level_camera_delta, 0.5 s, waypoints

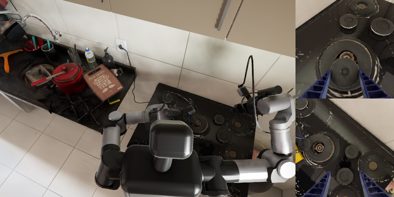R 484 891 504, -16 86 48, 95 0 32, 52. L 284 1080 530, 78 60 21, 26 0 -97, 52. Camera 1162, -1 84 54, 100 1 0

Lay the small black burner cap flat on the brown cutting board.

R500500500500500500499 L431470619505459500488
